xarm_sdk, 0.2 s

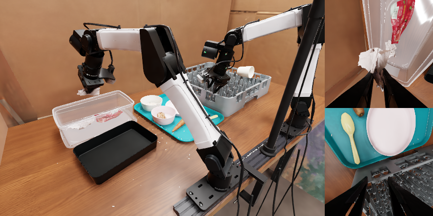R 324 -73 137, 25 0 -97, 96 -16 25, 40. L 532 453 194, 51 19 -84, -85 -3 -52, 19. Camera -173 564 475, 72 -49 -50, -57 -82 -1
right.set_servo_cartesian([324.4, -73.0, 137.3, 165.8, -2.6, 81.0])
right.set_gripper_position(362)
left.set_servo_cartesian([532.2, 453.4, 193.8, -148.0, 8.5, -82.9])
left.set_gripper_position(174)

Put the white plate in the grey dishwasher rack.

right.set_servo_cartesian([323.2, -44.1, 129.0, 164.7, -1.4, 86.8])
right.set_gripper_position(312)
left.set_servo_cartesian([543.2, 481.4, 177.3, -148.1, 10.6, -83.4])
left.set_gripper_position(0)
